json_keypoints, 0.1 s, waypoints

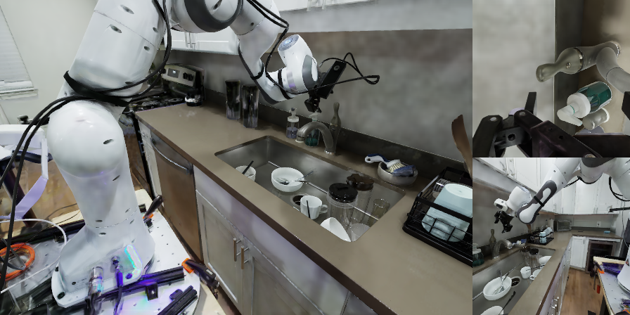R 841 50 265, 74 1 -67, -67 -1 -74, 88. Camera -10 -498 513, 52 72 -47, 81 -59 -2
{"arm": {"points": [752.2, 49.0, 345.5, 877.2, 50.7, 304.8, 805.1, 50.2, 225.1]}}

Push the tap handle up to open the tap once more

{"arm": {"points": [754.1, 48.9, 342.8, 879.6, 50.9, 303.3, 808.1, 49.9, 222.9]}}
